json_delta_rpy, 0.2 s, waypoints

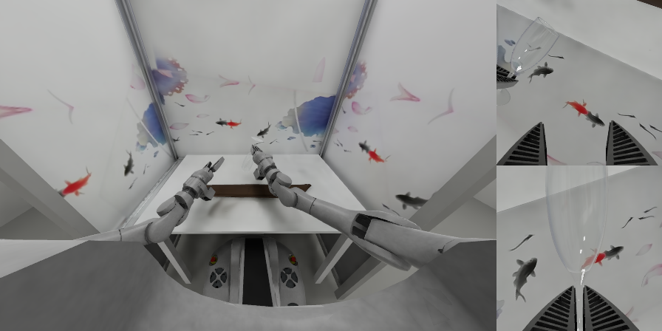R 519 -6 207, 95 30 7, -30 88 37, 9. L 399 201 179, 97 -25 2, 23 85 -47, 80. Base. Camera -236 23 577, 83 0 -55, 0 -100 -1

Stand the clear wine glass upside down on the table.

{"right": {"position": {"x": 2.8, "y": 4.5, "z": -5.5}, "rotation": {"roll": -7.6, "pitch": -2.9, "yaw": -0.2}, "grip": 0.03}, "left": {"position": {"x": -2.0, "y": 0.7, "z": -1.2}, "rotation": {"roll": 7.1, "pitch": -3.0, "yaw": -0.6}, "grip": 0.66}, "base": {"forward": -0.3, "left": 0.3, "turn_left": 0.0}}
